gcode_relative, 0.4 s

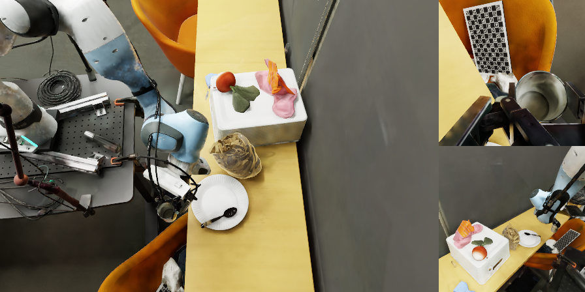R 479 -334 220, -37 -55 -75, -83 56 -1, 57. Camera 638 -597 1190, 2 45 -89, 100 -6 0

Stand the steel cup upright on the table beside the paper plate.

G91 G1 X79.4 Y-38.6 Z-33.9 A0.1 B-0.1 C14.1 S16.3
